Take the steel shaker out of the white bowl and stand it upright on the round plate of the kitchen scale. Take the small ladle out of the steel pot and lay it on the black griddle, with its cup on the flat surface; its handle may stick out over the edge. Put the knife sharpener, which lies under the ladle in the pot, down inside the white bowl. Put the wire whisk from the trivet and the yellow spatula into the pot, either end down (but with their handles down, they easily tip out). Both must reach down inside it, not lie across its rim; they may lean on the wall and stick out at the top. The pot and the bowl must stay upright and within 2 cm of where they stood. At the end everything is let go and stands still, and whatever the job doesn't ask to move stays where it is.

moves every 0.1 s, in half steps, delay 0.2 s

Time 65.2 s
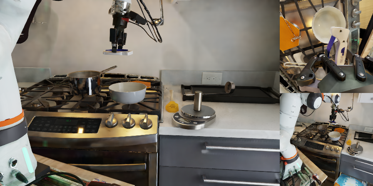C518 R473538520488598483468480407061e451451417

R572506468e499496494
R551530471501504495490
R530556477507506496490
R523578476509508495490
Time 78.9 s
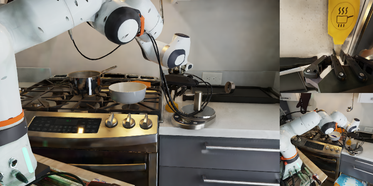C518 R540602535494596527401491509019e475497429

R509476495500508500490
R516452492500516500490
R517418490500516500490
R513392487500512500490
R505376485498508501490
R495370484498506504490
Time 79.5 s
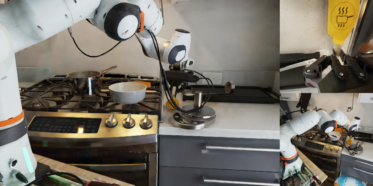C518 R543595535497596528401493514019e474494429

R489406486497504507490
R484448489498502508490
R485484491501502509490
R485504495501502509490
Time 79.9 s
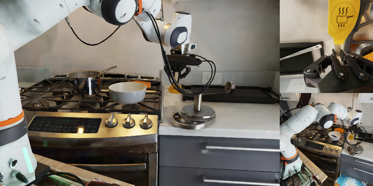C518 R545578535500596527401495516018e473485427

R488508496502504508490
R490504499502504508490
R494500501504502507490
R497496502
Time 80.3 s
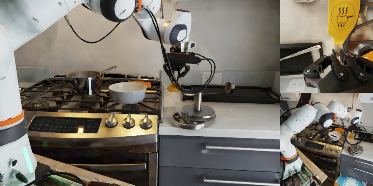C518 R543577533498597526401494516018e472483426

R498496501
hold
hold
hold
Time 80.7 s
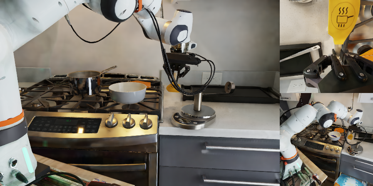C518 R543577534497596528402491518018e473483425

hold
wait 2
R473492505498494501490
R445482510498490501490
R430476512498488501490
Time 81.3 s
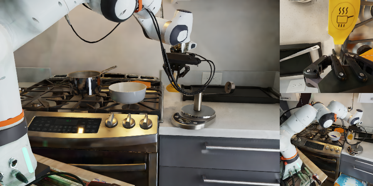C518 R543577534496596528402491517018e472482425

R416468509497488499490
R413464507497486499490
R409464504499486498490
R432472500499490498490
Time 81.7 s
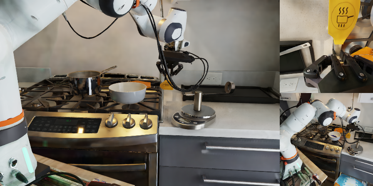C518 R532574537492596527401489511018e471478425

R432472500501490497490
R430472501501488497490
R420470504502486499490
R437474504502490499490
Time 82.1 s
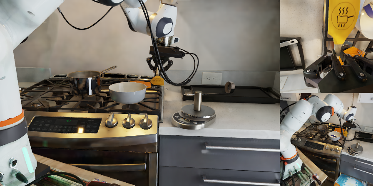C518 R520570538490596525401488504018e467472424

R435472505503488498490
R433470506503488498490
R423468507503486498490
R439472507503490498490
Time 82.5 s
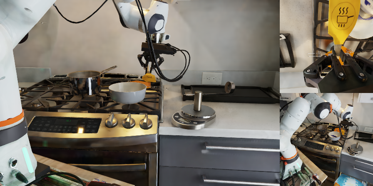C518 R508566540486596524401487496018e464467423

R436472506503488498490
R434470507503486498490
R425468508504484500490
R440472506504488500490
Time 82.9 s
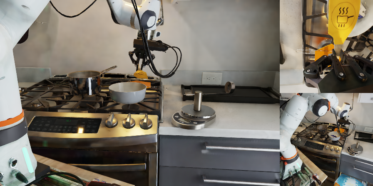C518 R497563541483596523402486489018e461462422

R438470505504488500490
R435468505504486500490
R424466506504484500490
R439470504504488500490
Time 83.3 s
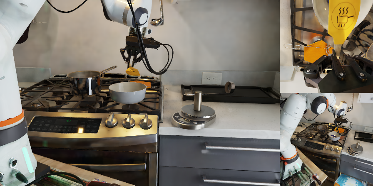C518 R485559543480595523403484481018e458459422

R438470505503486501490
R435468505504486502490
R426466505504482502490e469474495
R441470503503486501490e472476496
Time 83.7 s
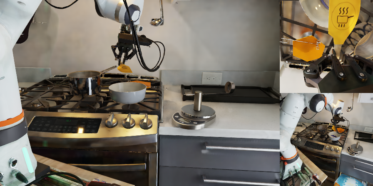C518 R474556545476594523405483473018e455456421

R439468504504484500490
R433466506505482501490
R423464507507480503490
R440470506504486502490
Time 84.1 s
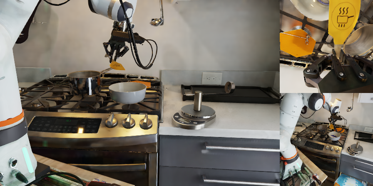C518 R462552546472593522409481464018e452454421

R439470504507484503490
R435468505508482505490
R424466506509478506490
R442470505507482503490
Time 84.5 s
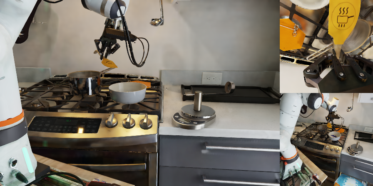C518 R450548547466592522413479455018e450453421

R442470505509480504490
R438468505511478507490
R426466505512476509490
R449472505510482508490
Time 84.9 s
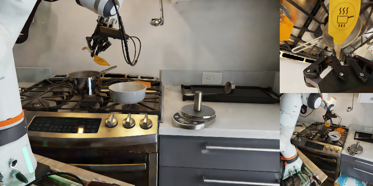C518 R438545548460589521420478444018e449452420

R445472506512478509490
R439472507517474513490
R444474508517476513490
R442476509520474518490
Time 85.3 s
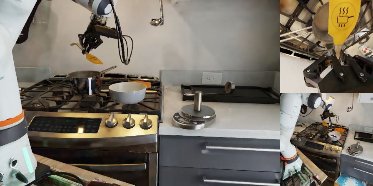C518 R427541548454586520429477433018e449451420

R440476509525470522490
R442480509530466526490e541528498
R449482508533466527490e551536499
R459494506534466529490
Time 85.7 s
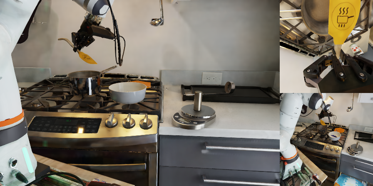C518 R417538547444580520442479421018e451452419

R465504505537468529490
R483534503533476527490
R501560502529482524490
R510562508523490519490
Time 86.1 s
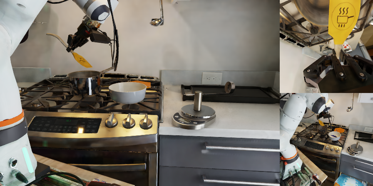C518 R409538545431570519461486409018e458457419

R521568511516496514490
R529570513511502507490
R533572512507504500490
R527554514505504497490
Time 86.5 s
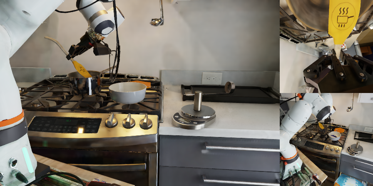C518 R409548543423561519469490405018e466465419

R526550515504504495490
R526546515504504495490
R526548515503502493490
R524546516503502493490
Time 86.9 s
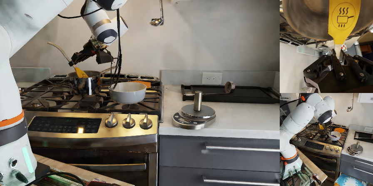C518 R412555542422559520469491405018e469470419

R520538518503502493490
R517534520503504493490
R517532520503504493490
R517534520503504493490
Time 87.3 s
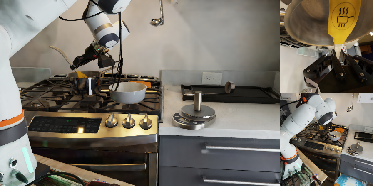C518 R413559541421559519469490405018e471472419

R517536520503502493490
R516538518503502493490
R515532521503502493490
R515526521503502493490
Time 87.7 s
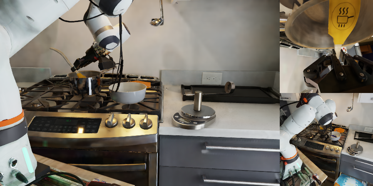C518 R414562541421559520469490405018e471473420

R514520522505504492490
R515518524504504491490
R514518522502504492490
R513516520502502492490
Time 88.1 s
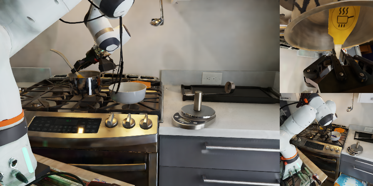C518 R414563541421558520469491405018e472474420

R510514517
R509508515
R507504512
R504500507
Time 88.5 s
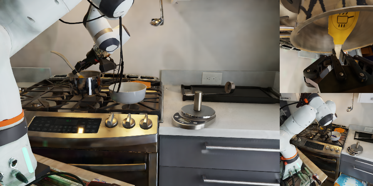C518 R415565542423561521469493405018e471475421

hold
hold
hold
hold
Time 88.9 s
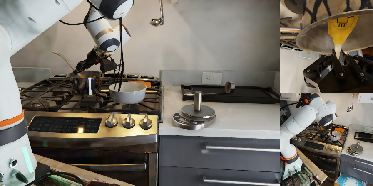C518 R416566544424561522468494405018e471475421

hold
hold
R499498498500500500514
R499498498500500500513
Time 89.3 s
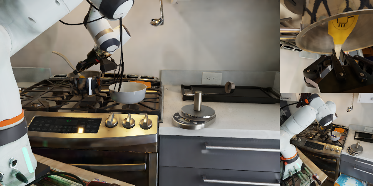C518 R416566544424561522468493406018e471475421

R499498498500500500513
R499498498500500500506
hold
hold
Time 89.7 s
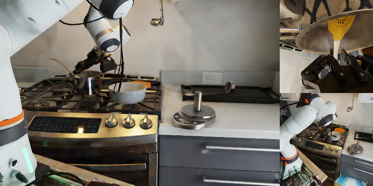C518 R416566544424561522468493406032e471475421

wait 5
R523482491
R546464484
R581440476497504499500
R610422468492506498500
R605432473483518492500
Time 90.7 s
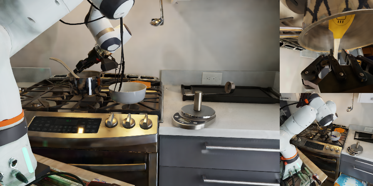C518 R419563544424560522467493406032e472474420

R592450481475528490500
R563472492471534487500
R543488497468538487500
R536500501468542487500
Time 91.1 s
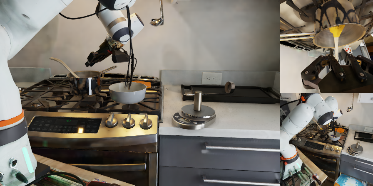C518 R435555541427564526457487411032e472469413

R535510504468546487500
R538514505468548487500
R541514505471548487500
R543514504471548487500
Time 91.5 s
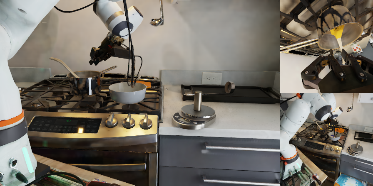C518 R440554543436571529440476424032e467463414

R544512506472550489500
R545512505473550491500
R545510505475552490500
R545510505476552491500
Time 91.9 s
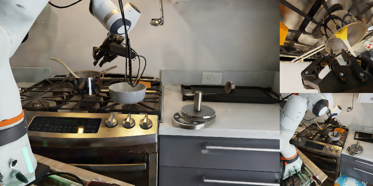C518 R445556545446578532423469444032e461459416

R545510505476552491500
R547510504476552491500
R550510505477552493500
R551510506477552493500
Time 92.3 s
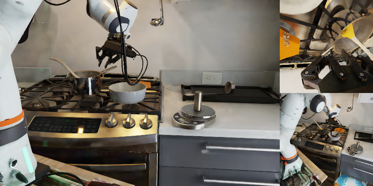C518 R451558547457584533411466469032e456456419

R555510509479552492500
R556510511479552492500
R557512512479552492500
R557512512481552493500
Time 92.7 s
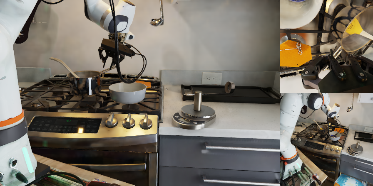C518 R457560548467588533406466497032e451454422

R558512514481552493500
R558514514481552493500
R558514514481552493500
R558514514484552493500
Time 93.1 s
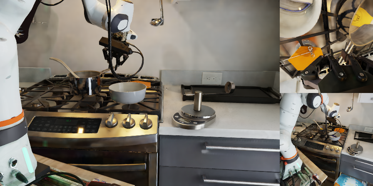C518 R465562550478593531408470525032e447454426

R556518515484552493500
R558520514484552493500
R558524514482552494500
R557528517484552496500
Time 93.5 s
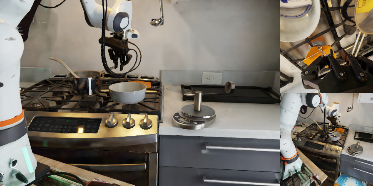C518 R472563552490595528417476551032e444455429

R558532518484552496500
R561534519484552493500
R562536521484552493500
R562534521486552492500
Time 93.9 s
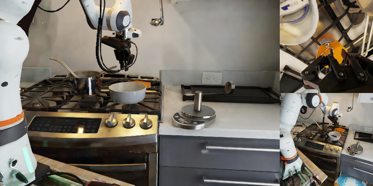C518 R480564553500597523433483573032e442458434

R563534522488552491500
R565534521487552489500
R565536521487552489500
R562536521488548488500
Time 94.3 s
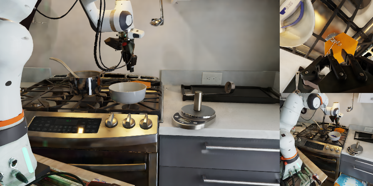C518 R488566555510598516455490589032e440463439

R557534521491542489500
R549532519492536491500
R536528513493524493500
R532524511494520494500
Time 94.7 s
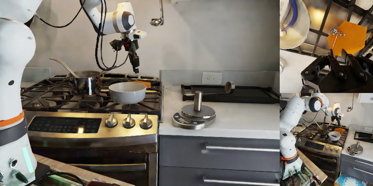C518 R495568557518598509477495597032e439470445

R529524508494518494500
R529522506494518494500
R527524507492518495500
R527524507492518495500
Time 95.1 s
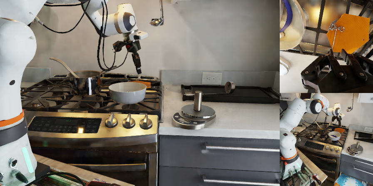C518 R499570559521598506488496599032e439474448

R527524507494516494500
R522524505494512494500
R516522504495506496500
R512520500495504499500
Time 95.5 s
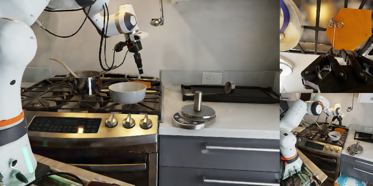C518 R502570560524597503496497600032e439478450

R509518499
R510518496
R508518498
R506518499
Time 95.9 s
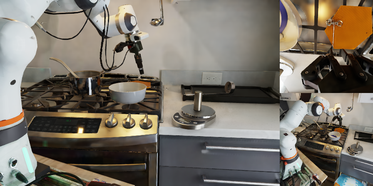C518 R503570560524597502498498600032e439480451

R504514500
R501506502
hold
R500496500
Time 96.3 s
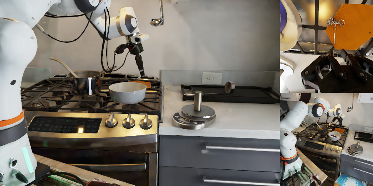C518 R504573560525597500499500600032e440483452

R499496498
hold
hold
hold
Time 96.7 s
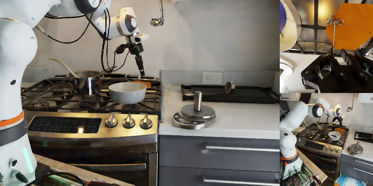C518 R504573560525597500499500600032e440484452

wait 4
R497528499500496500500
R496550500500492500500
R497556502500492500500
R502558508502492499500
R509552511503494498500
R512546512503494498500
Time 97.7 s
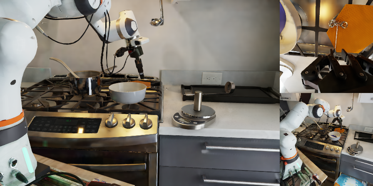C518 R503578559524597499498501600032e440485453

R515534512503494498500
R516528511503494498500
R516522514505496497500
R517520516505496497500
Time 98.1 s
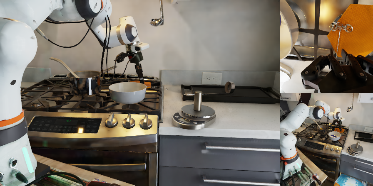C518 R503585559524597499497502600032e440488453

R517522516505496497500
R517524516505496497500
R518522517505496497500
R518516517505496497500
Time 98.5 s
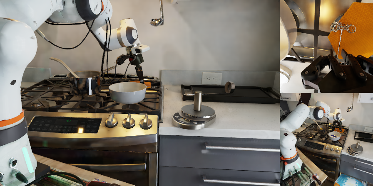C518 R504587559524597499497502600032e441489454

R515510517503496498500
R513506518503496498500
R512504516503496498500
R511504514
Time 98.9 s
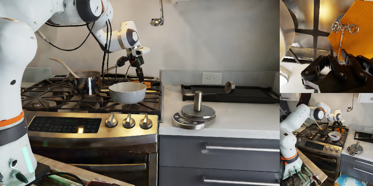C518 R504589559524597499497502600032e441491454

R510504513
R509504511
R508504509
R504502507
